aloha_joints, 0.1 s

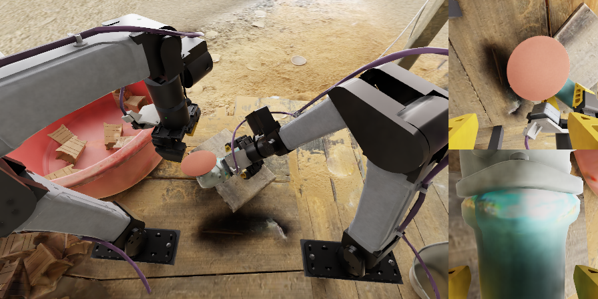R joints 36 110 47 3 -24 -91, 273 22 167, 12 60 -79, 69 52 50, 74. L joints -31 81 75 -84 0 -112, 196 140 363, -1 1 -100, 99 -17 -1, 65. Camera -79 8 751, 56 7 -82, 8 -100 -4
[-0.550, 1.421, 1.316, -1.473, -0.005, -1.951, 0.70, 0.623, 1.925, 0.817, 0.059, -0.426, -1.592, 0.79]

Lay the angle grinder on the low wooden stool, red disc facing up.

[-0.550, 1.421, 1.316, -1.473, -0.005, -1.951, 0.70, 0.634, 1.984, 0.791, 0.157, -0.413, -1.577, 0.36]
